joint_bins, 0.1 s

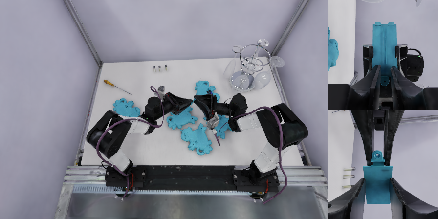R joints 20 101 31 72 -62 -83, 322 -37 176, 11 99 2, 10 -3 99, 28. L joints -33 94 32 56 20 -90, 313 -1 178, 60 -79 -9, 9 -4 99, 12. Camera -152 50 934, 48 8 -87, 4 -100 -6

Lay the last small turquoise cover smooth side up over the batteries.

128 128 128 128 128 128 0 128 128 128 128 128 128 81
